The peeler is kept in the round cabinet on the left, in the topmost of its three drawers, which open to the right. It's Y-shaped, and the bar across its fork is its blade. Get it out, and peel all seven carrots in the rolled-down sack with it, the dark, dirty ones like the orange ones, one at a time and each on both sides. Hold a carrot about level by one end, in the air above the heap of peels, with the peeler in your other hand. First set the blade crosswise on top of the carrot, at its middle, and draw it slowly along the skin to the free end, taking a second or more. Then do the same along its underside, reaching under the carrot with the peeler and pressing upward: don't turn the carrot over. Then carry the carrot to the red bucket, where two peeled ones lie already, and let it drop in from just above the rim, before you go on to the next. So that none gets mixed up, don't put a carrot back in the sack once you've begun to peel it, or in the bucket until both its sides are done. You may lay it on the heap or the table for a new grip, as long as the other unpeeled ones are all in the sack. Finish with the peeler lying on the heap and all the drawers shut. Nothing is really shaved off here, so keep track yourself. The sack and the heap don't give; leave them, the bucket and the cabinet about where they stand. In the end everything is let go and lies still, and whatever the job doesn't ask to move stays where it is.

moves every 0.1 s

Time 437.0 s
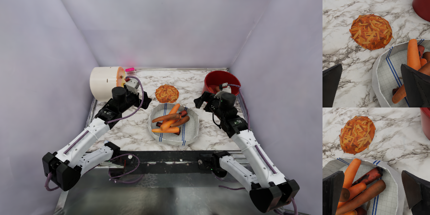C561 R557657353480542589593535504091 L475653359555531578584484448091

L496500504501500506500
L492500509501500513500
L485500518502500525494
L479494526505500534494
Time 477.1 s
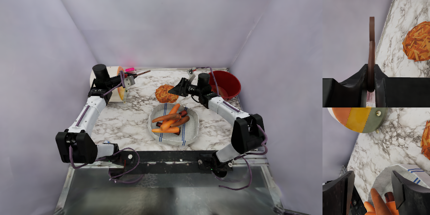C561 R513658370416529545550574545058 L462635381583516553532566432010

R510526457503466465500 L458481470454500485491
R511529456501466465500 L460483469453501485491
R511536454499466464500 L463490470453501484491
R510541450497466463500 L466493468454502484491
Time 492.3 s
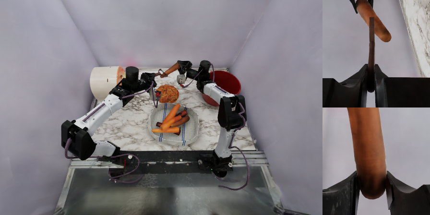C561 R523649417414505550499400510038 L490639383572534560473594480010

R500502500 L472522482493499504491
R500502500 L471523478497499500491
R500502500 L472524476500500497491
R500504500497500503490 L478532478506500490491
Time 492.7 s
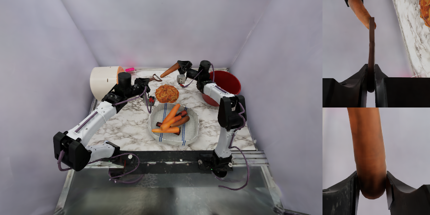C561 R523649417414505550500401510038 L481643375572535560474594478010

R500505500495500506490 L485531485512500483491
R501507500493500508490 L495530496517500477491
R500510500492500509490 L500524504520500474491
R500513500491499510490 L513510516522500474491
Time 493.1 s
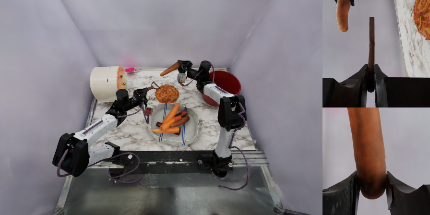C561 R523648417414502550507401515038 L479658372576519562487598486010

R499515500490499510490 L522500524522499475491
R499516501492499507490 L534495532520499478491
R498516500494499504490 L541493535517498481491
R499514500496499502490 L545488537516497483491
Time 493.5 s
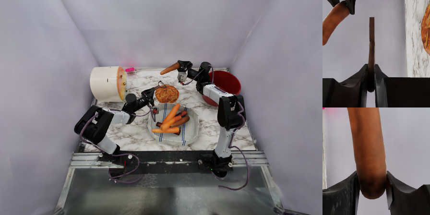C561 R523649417414499551513403520038 L489668380579505561499600494010

R499514500497499501490 L543476542517495483491
R499514500497499500490 L533477537514494485491
R499515500497499500490 L524488530509494488491
R499514500 L510495517505495491491
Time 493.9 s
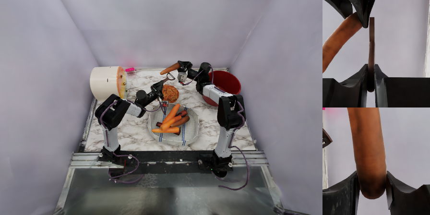C561 R523650417414498551514403521038 L504663393579487560510599509010

R499511500 L501496509502495494491
R500505500 L496498504501495495491
L495499503500496496491
R500497500 L496500502500496496491
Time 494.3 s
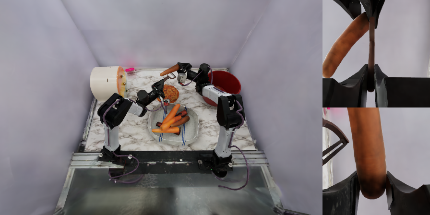C561 R523653417414500551514404523038 L504662394577483561512599511010

R500497500 L497501502499497497491
R500497500 L497503502499497497491
R500497500 L498505502
R500497500 L498505501
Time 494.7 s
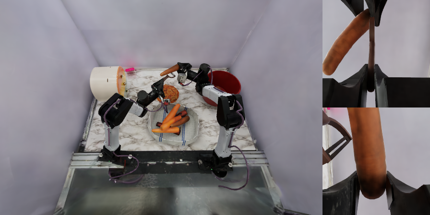C561 R523653417414500550514404523038 L503662395575481563515598512010

R500497500 L499503500
R500497500
R500497500
R500497500
R500497500
R500497500
R500497500
R500497500
R500497500
R500498500
R500497500
R500498500
R500498500
R500498500
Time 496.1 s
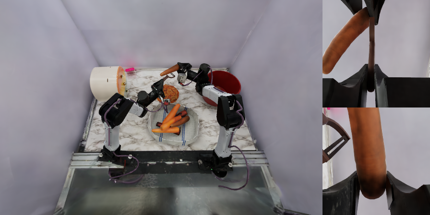C561 R523653417414500550514404523038 L503663395575481564515598511010

R500498500
R500498500
R500498500
R500498500
R500498500 L499490499
R500498500 L498481498
R500498500 L497473498
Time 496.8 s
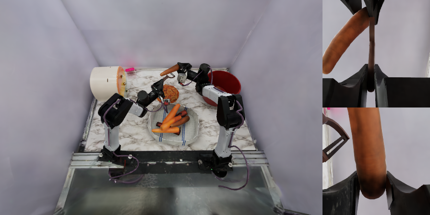C561 R523653417414500550514404523038 L503661395575482564515598511010

R500498500 L497467498
R500498500 L498469500
L500473501
L499472501
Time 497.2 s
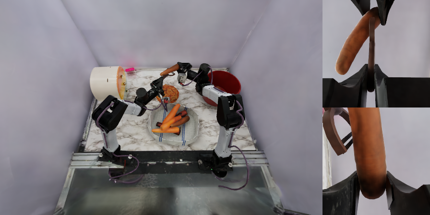C561 R523652417413499550514404522038 L502656394575485564513599508010

L498469500
L494469498504500498491
L491469495505500497491
L487469492506500497491
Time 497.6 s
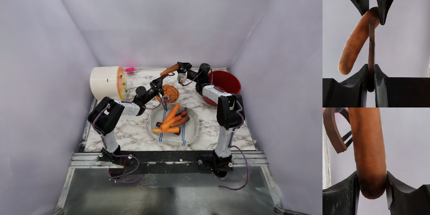C561 R522652417413499550514403522038 L502655393575488565511599505010

L485470488507501496491
R500503500 L483470487507501496491
R500503500 L481471489507500496491
R500503500 L480471490507500496491
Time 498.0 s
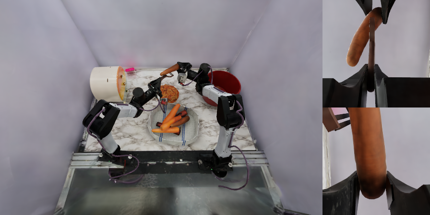C561 R522652417413499550514403522038 L499653389576489564511599504010

R501503500 L480472491507499496491
R501502500 L479473491507499496491
R501502500 L479473491507499496491
L478474491508499496491
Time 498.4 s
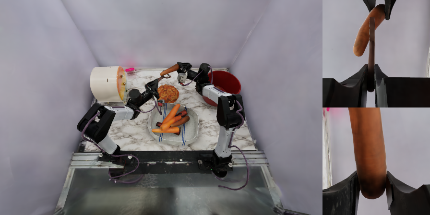C561 R522652417413499549514404523038 L495652385576489563511599504010

L478474491508499496491
L479478492508499496491
L480480492508499496491
L480485492508499496491
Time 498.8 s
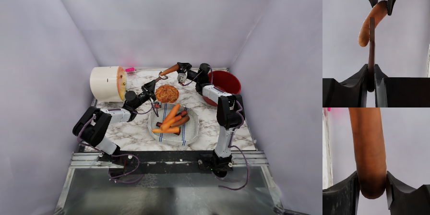C561 R522652417413500549514404523038 L491652383577488563511599504010

L481490492507499496491
L485489494507499496491
L490489497505499497491
L494488500504499497491
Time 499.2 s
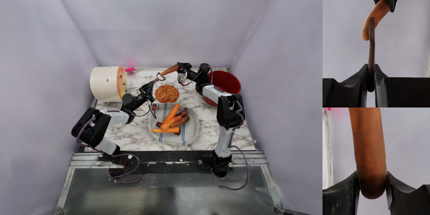C561 R522653417413500550514404524038 L487652380576485563513599508010

L494489501504499497491
L494489501504499497491
L494489501504499497491
L495489501504499498491
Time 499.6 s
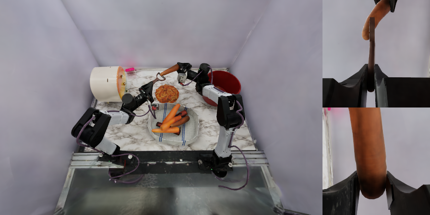C561 R522652417413500550514404523038 L487652380576485563513599508010

L496489501504499498491
L497490501503499498491
L497491501503499498491
R500502500 L498492501503499499491
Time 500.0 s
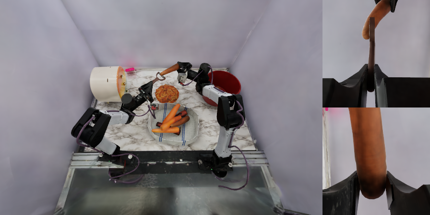C561 R522651417413499550514403522038 L487651380577484562514599509010

R500504500 L498493501
R500505500 L498494501
R500505500 L498494501
R500505500 L498494501
R500505500 L499494501
R500505500 L499495501
R499505500 L499495501
R500505500 L499495501
R500505500 L499495501
R500505500 L499495501
R500505500 L499495501
R500505500 L499495501
R499504500 L499495501
R499504500 L499495501
R500504500 L492496495
R499504500 L484496489
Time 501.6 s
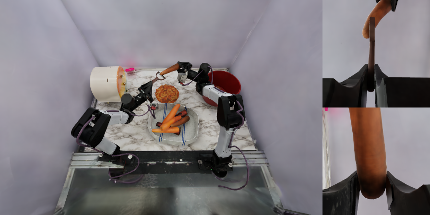C561 R523651417413498550515404522038 L485650380576483563514599510010

R500504500 L472497479500499499491
R500504500 L465499469499501498491
R508503498496504501490 L469500472485505496491
R516496496493508503490 L478522483465510496491
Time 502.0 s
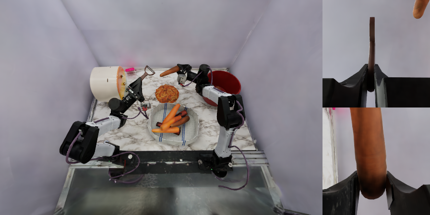C561 R523657416414503550513405528038 L471633372569467564520594527010

R532495490486515505490 L486538496447513494491
R547489486479522507490 L490549504436515493491
R556478483477527509490 L492555509429517491491
R559472483476529510490 L492561510425517490491
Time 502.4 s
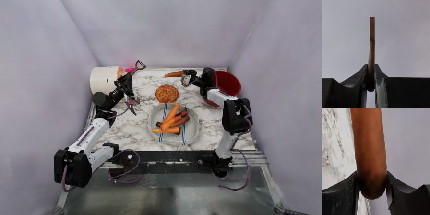C561 R533663411422515561518412545038 L462622370570473566530595508010

R558480483474530510490 L491565507423518488491
R557493482471530510490 L491564501422518486491
R557503480468530511490 L491561496422517484491
R557506479467530511490 L491559494422517482491
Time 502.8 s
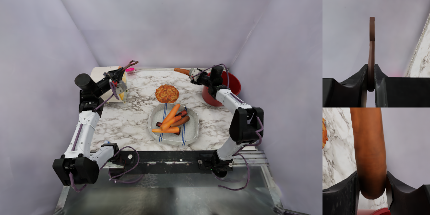C561 R552662405443533575539431560038 L451617374573496569539585464010

R557502478468530511490 L491558490422516480491
R557492479470530510490 L490554485422516477491
R555483480472531510490 L489549481423515476491
R554481479473530509490 L488541477423515474491
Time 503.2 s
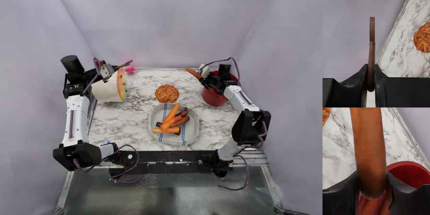C561 R570666399462557573561456566038 L443617377576515564544561434010

R553486478472530509490 L492537475430514475491
R553496476470530510490 L495533473436513475491
R553511476467530510490 L500532471443511476491
R552521473465530510490 L505530470451510477491
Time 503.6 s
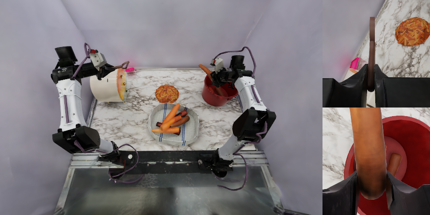C561 R587664393478574564580476555038 L438619378578526557545539420010

R548522472466529510490 L511528469457509478491
R544519473468527509490 L516526469464508479491
R532512478476522507490 L521525470469508480491
R521507482482517505490 L521520474474507482491
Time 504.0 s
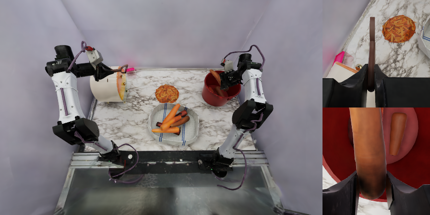C561 R602670388486589543592496539038 L437622375580531551545526414010

R508502487489511504490 L519517479476506482491
R502496494495507503490 L518516482478506483491
R500494501500505502490 L517515483479506484491
R499494504501504501490 L515512484482505486491
